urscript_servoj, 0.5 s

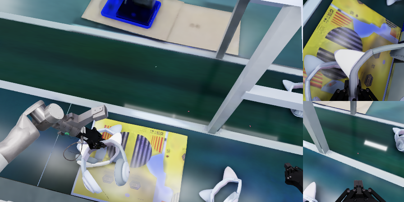R joints -33 37 50 -116 21 39 57, 366 -425 192, 75 35 -56, 41 -91 -2, 0. L joints 15 96 3 -112 -55 32 -57, 301 269 145, -2 -59 -81, -86 -40 31, 14. Camera 105 25 1091, 41 10 -91, 23 -97 0
servoj([-0.5744, 0.6426, 0.8720, -2.0192, 0.3630, 0.6805, 1.0018]) # right
rq_move(255) # right
servoj([0.2661, 1.6695, 0.0452, -1.9557, -0.9550, 0.5626, -1.0032]) # left
rq_move(203) # left

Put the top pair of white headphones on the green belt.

servoj([0.2401, 1.6480, 0.0898, -1.9088, -1.1287, 0.7259, -0.9757]) # left
rq_move(255) # left
